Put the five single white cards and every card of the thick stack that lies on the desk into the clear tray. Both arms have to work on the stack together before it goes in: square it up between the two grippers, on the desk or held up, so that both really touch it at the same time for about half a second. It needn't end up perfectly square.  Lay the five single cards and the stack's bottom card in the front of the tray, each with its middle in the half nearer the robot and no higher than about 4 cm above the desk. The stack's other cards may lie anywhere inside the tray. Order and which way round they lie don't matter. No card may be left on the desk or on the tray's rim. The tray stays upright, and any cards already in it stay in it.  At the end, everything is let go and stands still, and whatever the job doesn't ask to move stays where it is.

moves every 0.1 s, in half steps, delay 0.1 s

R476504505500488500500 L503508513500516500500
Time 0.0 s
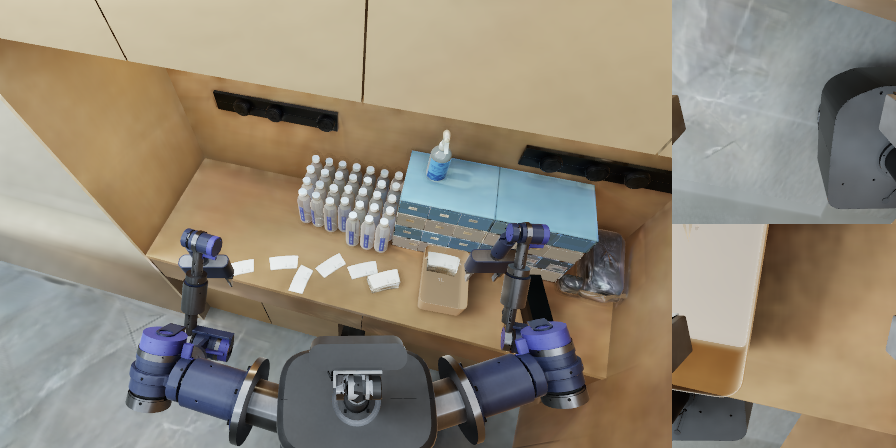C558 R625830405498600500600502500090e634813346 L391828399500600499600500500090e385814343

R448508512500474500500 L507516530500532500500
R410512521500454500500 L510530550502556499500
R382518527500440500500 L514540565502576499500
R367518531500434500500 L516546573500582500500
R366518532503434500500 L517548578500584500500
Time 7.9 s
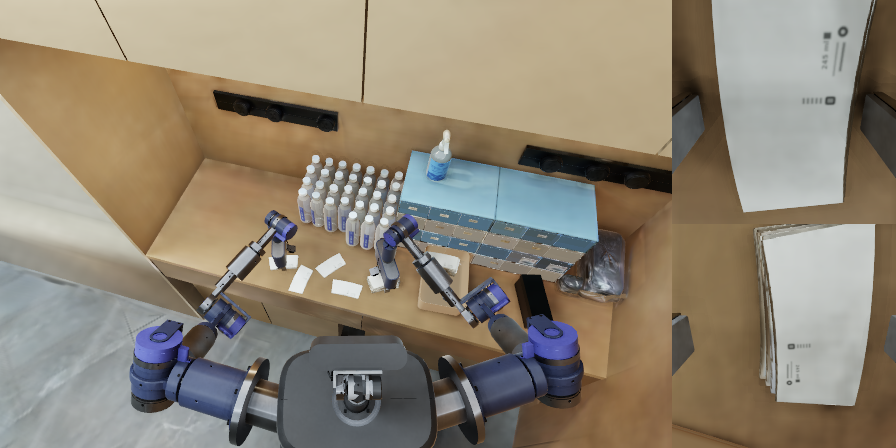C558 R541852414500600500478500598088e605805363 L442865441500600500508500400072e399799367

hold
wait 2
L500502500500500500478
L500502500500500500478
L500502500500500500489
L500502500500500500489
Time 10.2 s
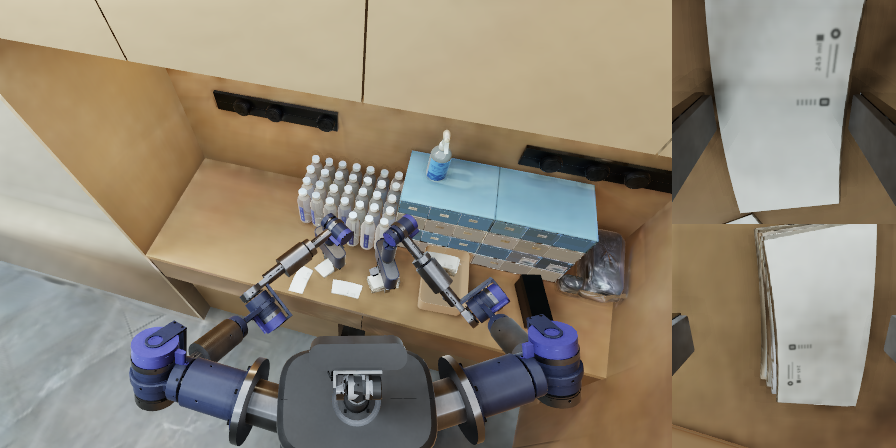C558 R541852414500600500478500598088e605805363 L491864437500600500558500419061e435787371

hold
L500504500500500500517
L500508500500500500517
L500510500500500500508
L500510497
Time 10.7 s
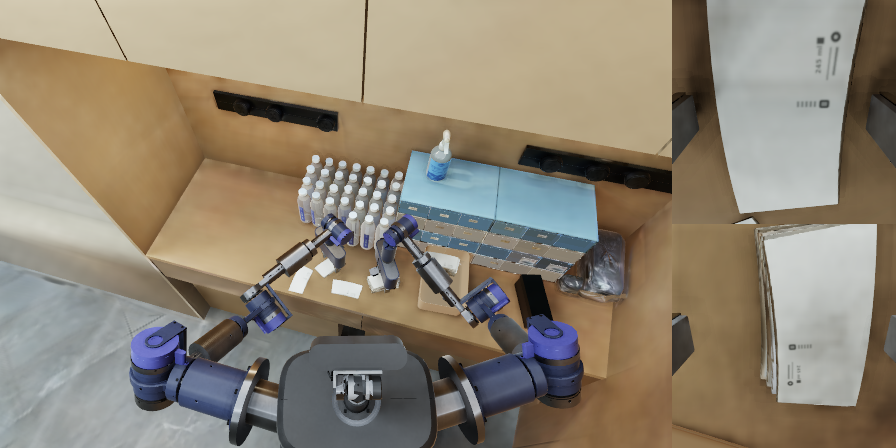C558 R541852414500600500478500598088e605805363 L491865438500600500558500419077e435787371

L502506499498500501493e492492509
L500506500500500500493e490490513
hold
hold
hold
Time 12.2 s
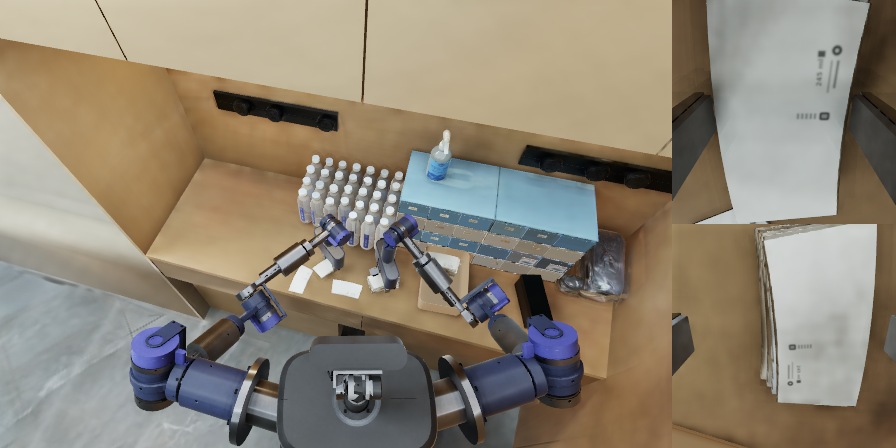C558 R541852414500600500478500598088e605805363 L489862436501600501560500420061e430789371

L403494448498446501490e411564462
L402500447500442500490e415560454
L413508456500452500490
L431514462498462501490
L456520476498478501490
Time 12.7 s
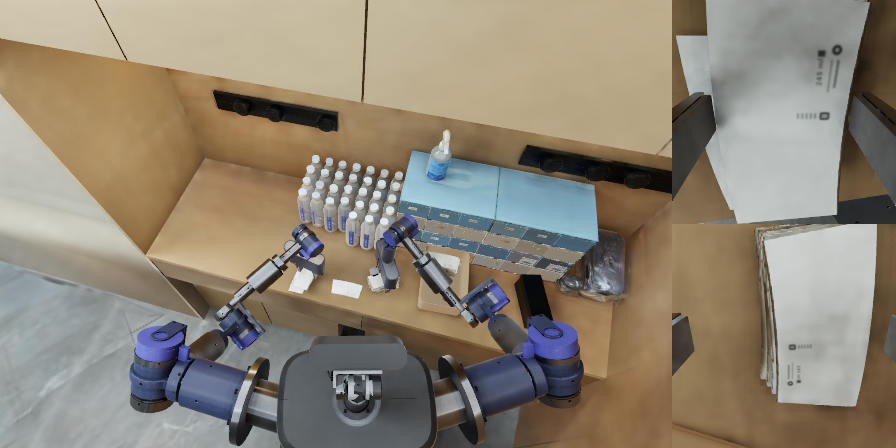C558 R541852414500600500478500598088e605805363 L467860424500600500590500457061e411803361

L473522485
L487514493
L496504498
hold
hold
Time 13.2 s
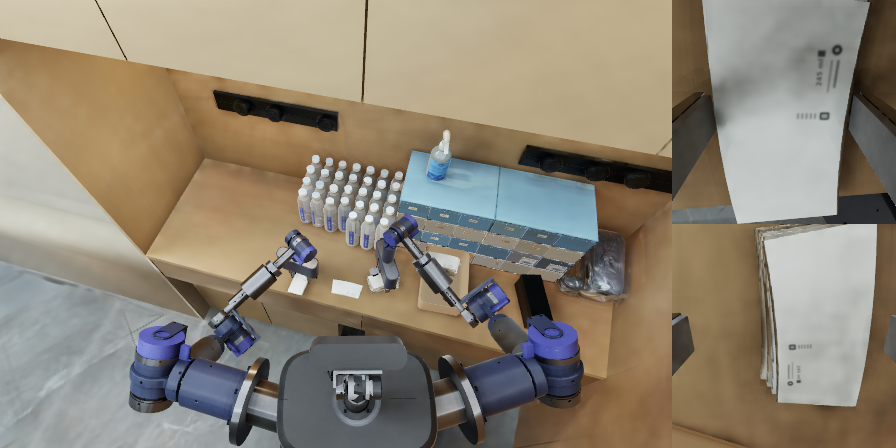C558 R541852414500600500478500598088e605805363 L461863421499600500593500463061e407807357

L500504500500500500517
L500510500500500497517
L500510500500500497507
L500510500
L500508500500500500493
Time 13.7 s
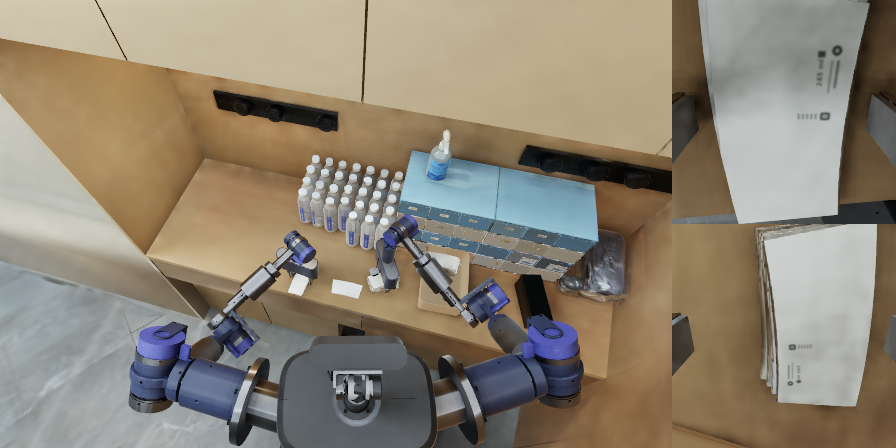C558 R541852414500600500478500598088e605805363 L462865421501600500593499463078e407807357

L500506500498500501493
hold
hold
L506498498
L503498498
hold
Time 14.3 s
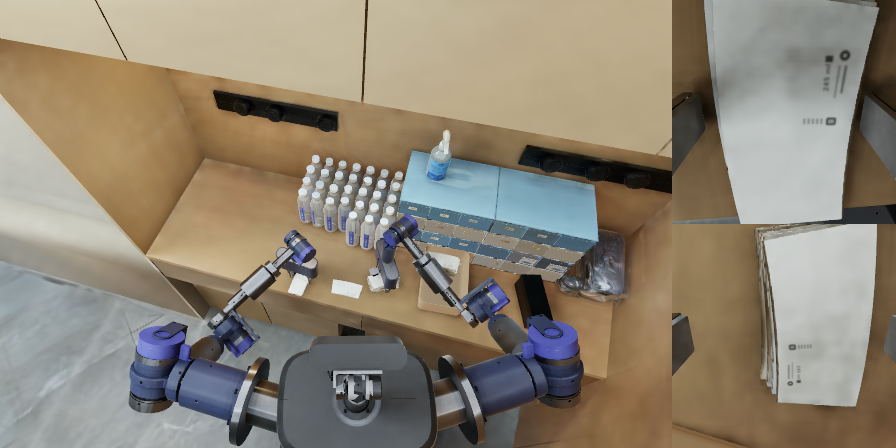C558 R541852414500600500478500598088e605805363 L461865421500600500593500463071e407807357

R505512514 L500500500500500500478
R513522530503498500500 L499500498500500500478
R510536523 L512478496500500500489
R504544512 L524456495500500500489
R503542500 L545456493502470499489
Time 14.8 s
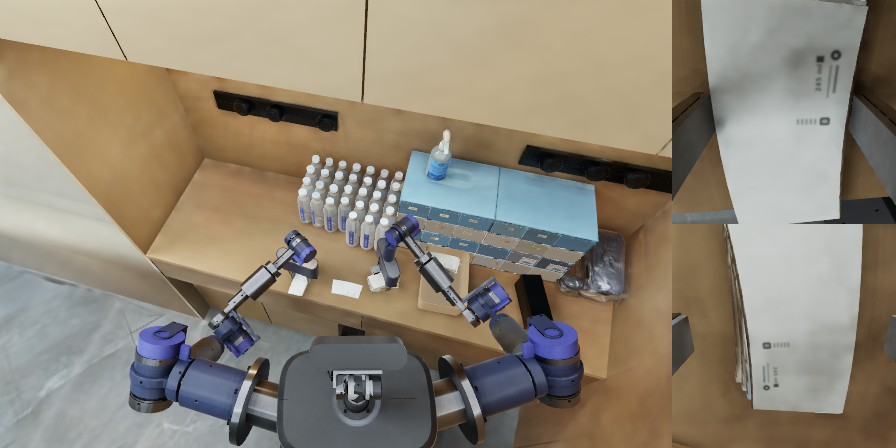C558 R543858418500600501478499597088e606805364 L462863420500600499593500463061e409807357

R502538493 L560464489502438499490
R501526494 L573480484500422500490
R500514497 L576492485500414500490
R500506500500500500486 L578498483500412500490
R500502500500500500486 L578498483500412500490e560484492
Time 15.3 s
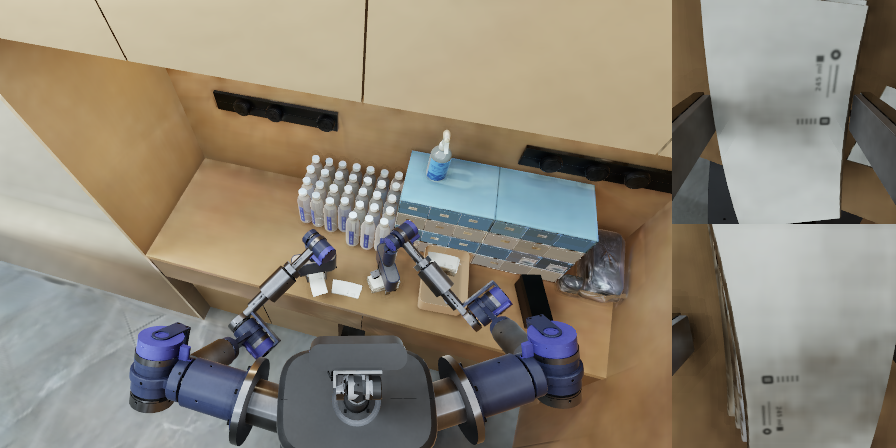C558 R543865417500600501478499597088e607807361 L477857418500600500598500519061e424805354

R500502500500500500490 L578498483500412500490e552480498
R500504500500500500494 L575498486500414500490
L573500484500416500490
L569502485500418500490
L554508489500444500490e524482505
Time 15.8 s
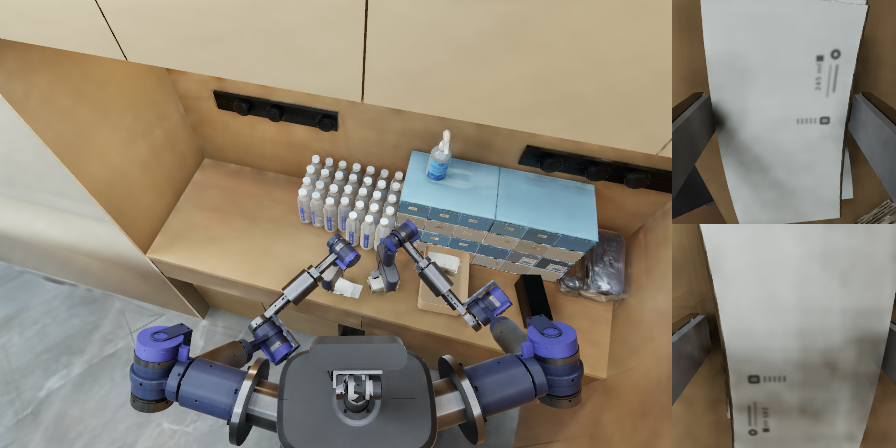C558 R543865417500600501478499597072e607807361 L498858413499600500543501590061e442800351

L538516494500468500490e504488512
L523526497500484500490
L519530498
L510518497
L504504499e487500510
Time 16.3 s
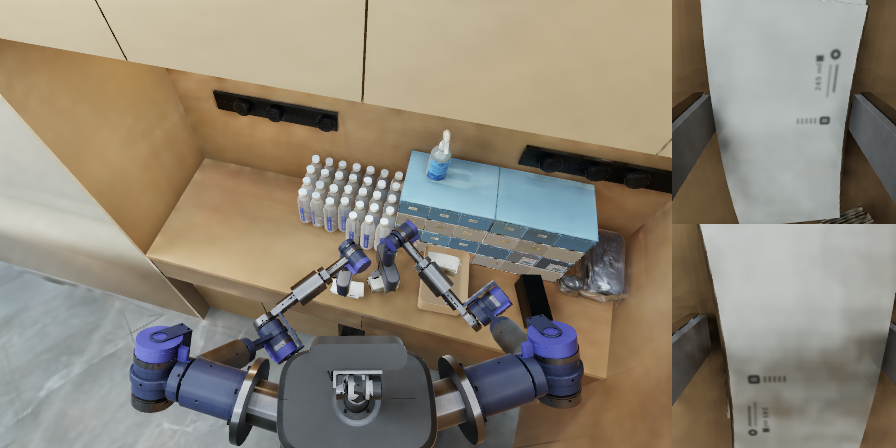C558 R543865417500600501478499597072e607807361 L506863411499600499521501598061e445798352

Le487500510
L497498502
hold
hold
hold
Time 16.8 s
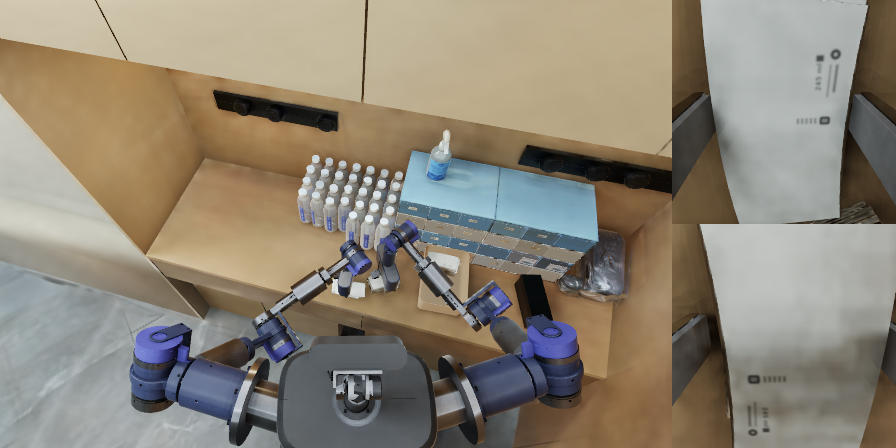C558 R543865417500600501478499597072e607807361 L507863411499600499522501598061e445797353

hold
R500502500500500500479 L494506502
R500502500500500500479 L488514507
R498478497500500500489 L491510504500500500529
R496460488500500500489 L497502500500500500529e473498523
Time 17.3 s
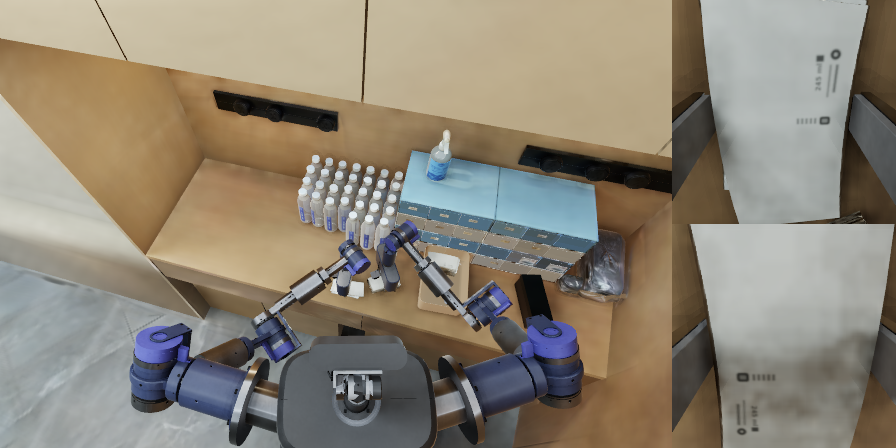C558 R543865417500600501477499597062e606807361 L506864412500600500521500598068e442798353

R457464470500530500489 L491496502497500480515e433520521
R422480454500558500490 L478494507494502462500
R401494460498548501490 L465492507487500440500
R400504478498536501490 L460488508483498425500
R424504493500526500490 L460492508485496441500e395540475
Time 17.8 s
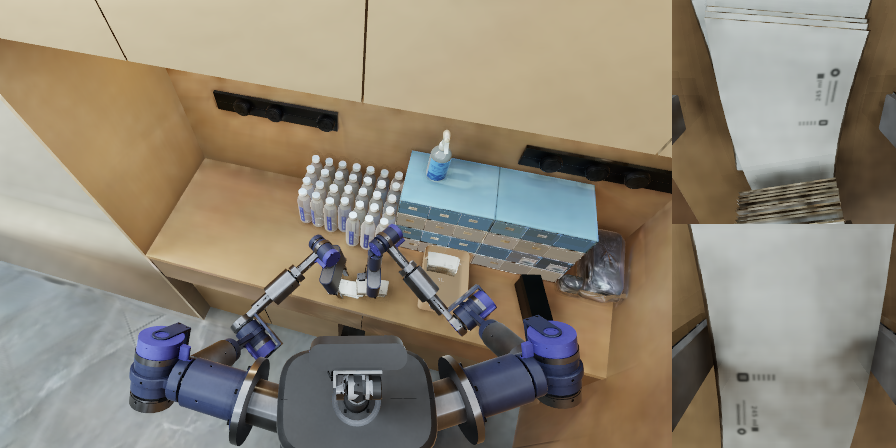C558 R528860409500600500510500599062e594806357 L502862413534594492523500597090e425806353

R446502496500518500490 L472496503488498461500e430520488
R476502498500510500490 L488496501495500481500
R492498499 L497498502
hold
hold
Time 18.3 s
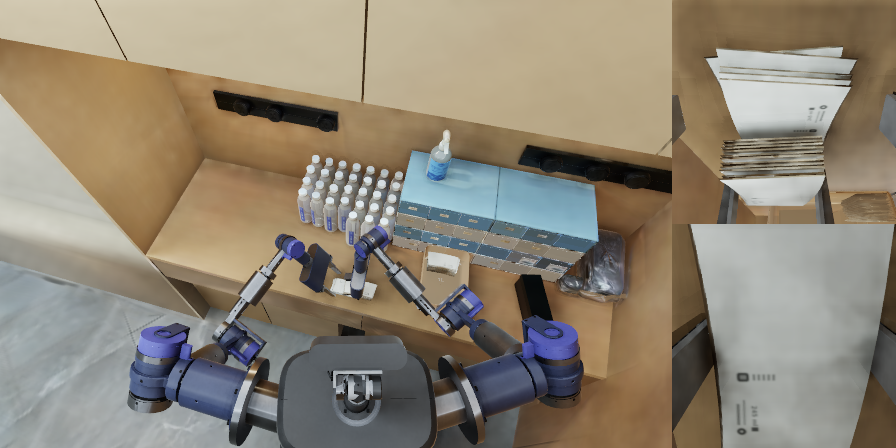C558 R518860408500600500522500598062e584804356 L497861414556582488522500598090e411812349

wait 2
R485500504 L499500496
R469502509 L498500491
R457500510 L498500494
R453500511
R457500510 L499500498500500500488
R463498508 L499500498500500500488e486498505
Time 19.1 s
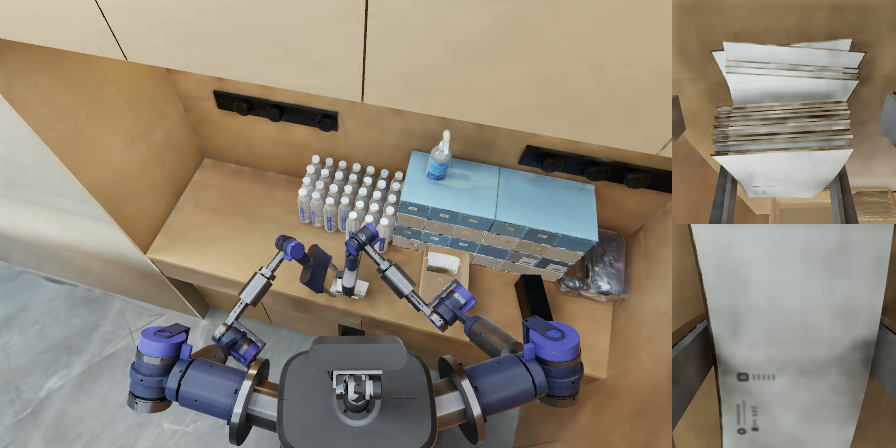C558 R510861411500600500522500598062e578799359 L497861413556582488522500598086e410812348

R480498503 L500502500500500500474e488498507
R493498500e503494510 L498502501500500500477
Re507496510 L500500500500500500492
L500500500500500500495
L500500500500500500495
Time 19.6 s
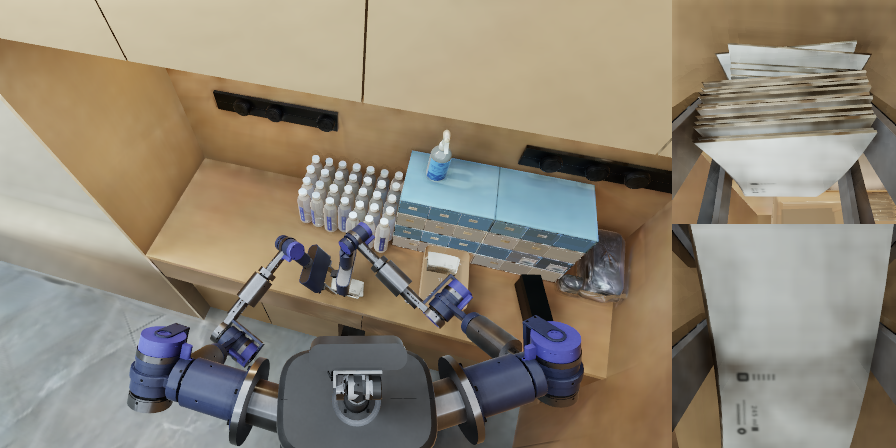C558 R506860411500600500522500598062e575796360 L497861413556582488522500598062e409812349

L500500500500500500495
L502500499500500500506
hold
hold
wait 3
L500500500500500500519
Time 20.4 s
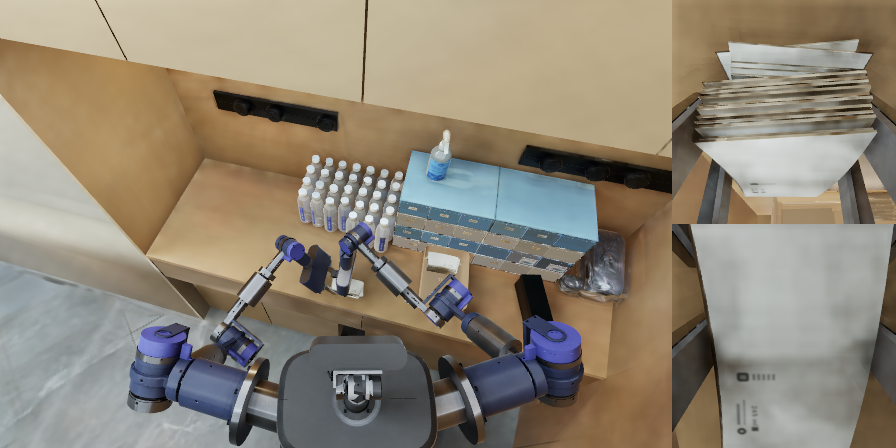C558 R506860411500600500522500598062e575796360 L497861412556582487522500598062e409812349

L500500500500500500519
L500500500500500500506
hold
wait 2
R501506504 L482478503500500500505
R500512507 L468458507500500500505
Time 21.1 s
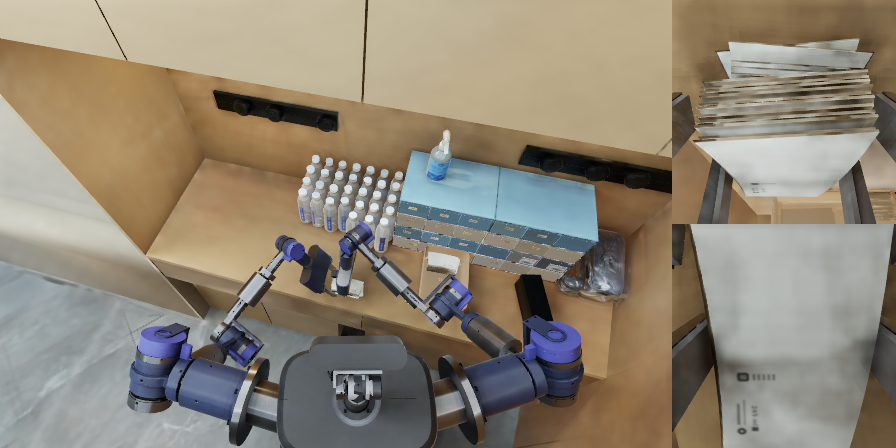C558 R506861411500600500522500598062e575796360 L497860412556582487522500598082e408812349

R501512504500500500526 L448442512
R501508502500500500526 L437432516
R500510500500500500513 L445446514
R500514500 L460462510
R500514500 L481480505
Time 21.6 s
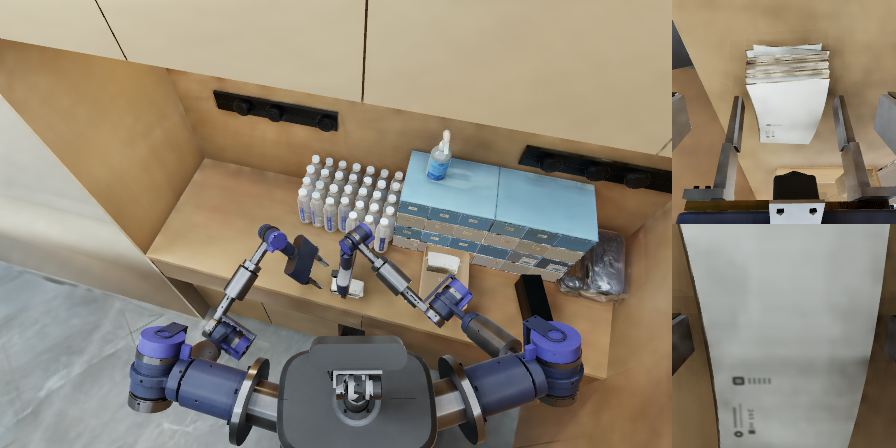C558 R506863413500600500522500597088e575796361 L485847415556582488522500598085e402810352

R500512500 L494494502
R502508499500498500489e509500508
R502504499500498500489e510498510
R501504502500500500490
R500504500500500500493
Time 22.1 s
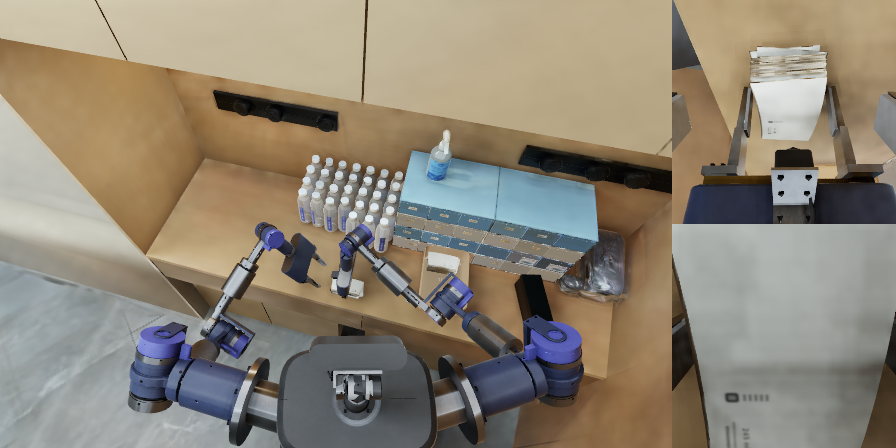C558 R506865413500600501521500598077e576796361 L483845416556582488522500598085e401810353

hold
hold
hold
hold
R500502500500500500477
R500502500500500500477
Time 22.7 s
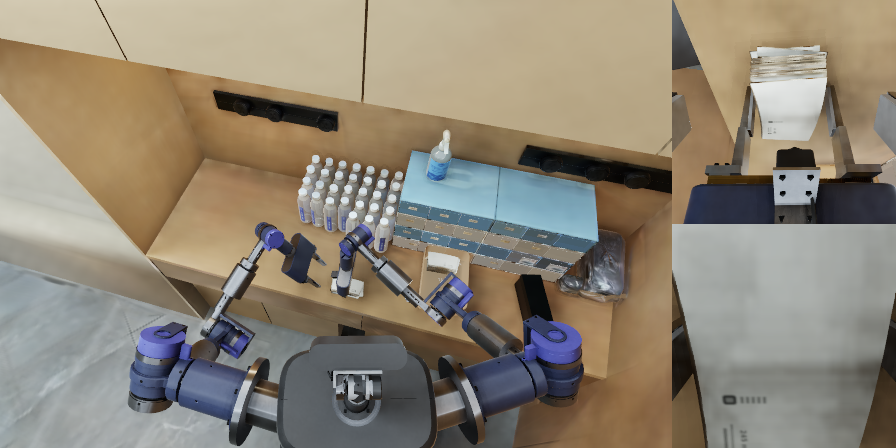C558 R506865413499600501521499598068e576796362 L483845416556582488522500598085e401810353

R502502499500500500489
R502502499500500500489
R500502500500500500489
R509480498
R516458498
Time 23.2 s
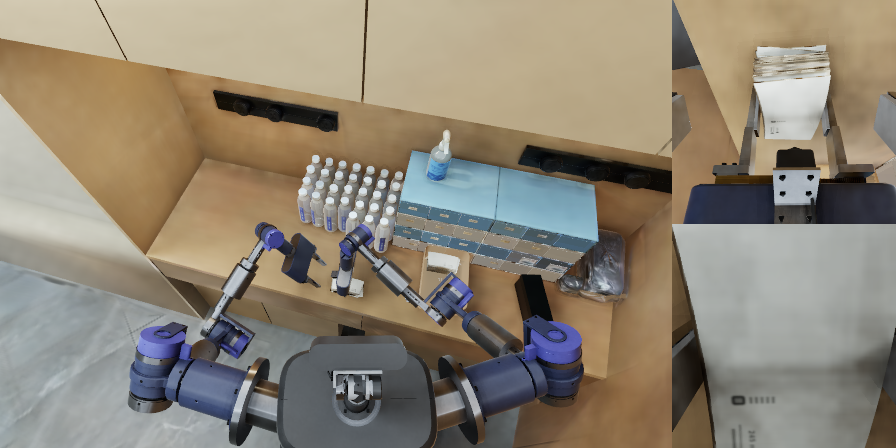C558 R506865413499600501521499598062e577797362 L483845416556582488522500598085e401810353

R549440498
R579428498
R603434497
R612444495
R619450495
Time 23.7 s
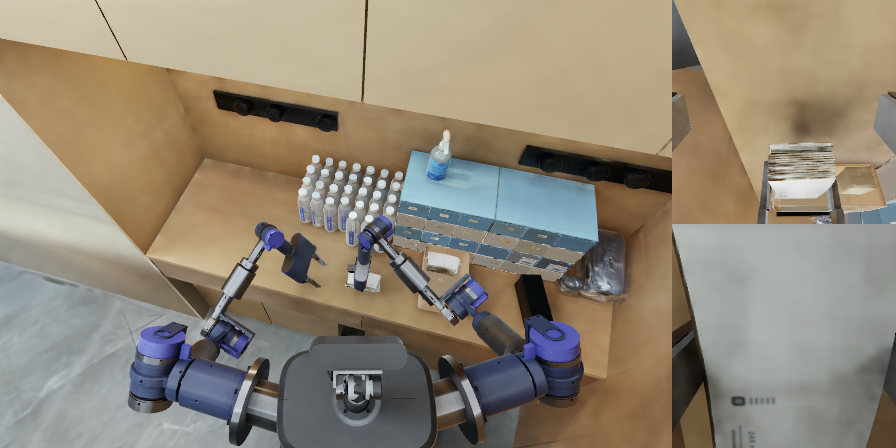C558 R524849412499600501521499598062e590801364 L483845416556582488522500598085e401810353

R619450495
R622460495
R625468495
R629484494
R629496494
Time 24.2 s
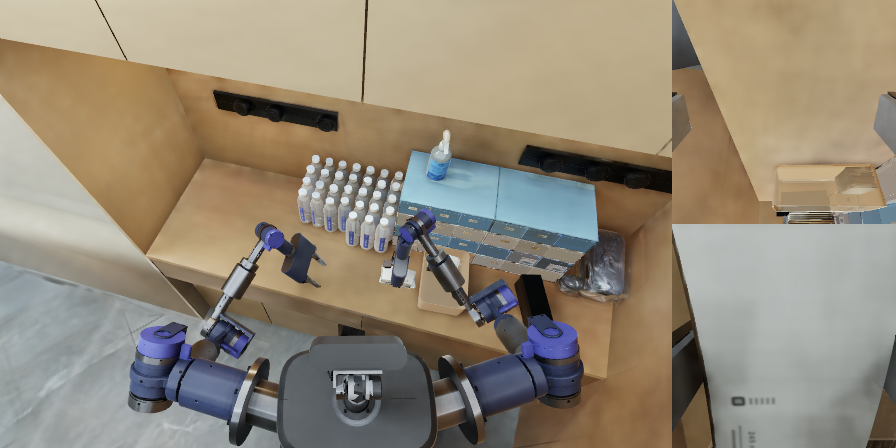C558 R555838410499600501521499598062e613805363 L483845416556582488522500598085e401810353

R631502493
R631504493
R621506493
R609506495
R578504496
